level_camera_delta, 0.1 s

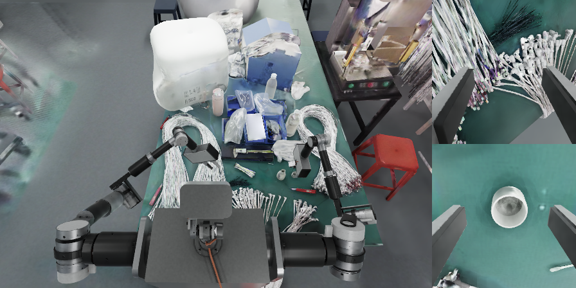R 436 1245 638, 1 100 0, 1 0 100, 50. L -8 1142 611, 55 82 -15, 80 -57 -19, 43. Camera 1301, 0 84 55, 100 0 0

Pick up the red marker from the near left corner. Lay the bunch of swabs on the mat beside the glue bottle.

R500487500501500500499 L500500500500500500501
